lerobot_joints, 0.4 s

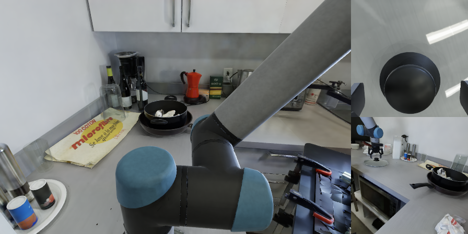R joints -147 -56 109 -143 -90 113, 404 428 58, 0 0 -100, -98 -19 0, 84. Camera 276 533 504, 54 -71 -45, -79 -61 1
{"j1.pos": -146.5, "j2.pos": -56.3, "j3.pos": 109.1, "j4.pos": -143.0, "j5.pos": -90.0, "j6.pos": 112.6, "grip.pos": 98}

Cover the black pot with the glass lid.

{"j1.pos": -146.6, "j2.pos": -56.4, "j3.pos": 109.2, "j4.pos": -142.9, "j5.pos": -90.0, "j6.pos": 112.6, "grip.pos": 13}
